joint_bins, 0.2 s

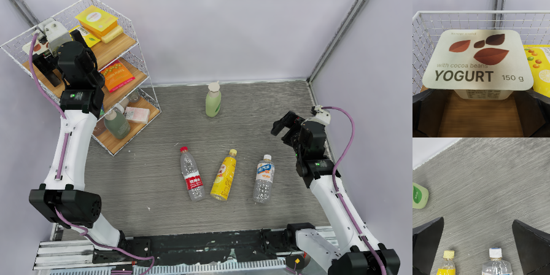R joints 0 66 46 -8 10 27, 368 -313 206, 88 -16 -45, -33 -88 -34, 88. L joints -3 106 112 -6 -50 0, 520 409 434, 68 73 -1, 73 -68 -1, 88. Camera -1 3 922, 44 -2 -90, -5 -100 0

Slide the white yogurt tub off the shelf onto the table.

128 128 128 128 128 128 255 128 128 128 128 128 128 255
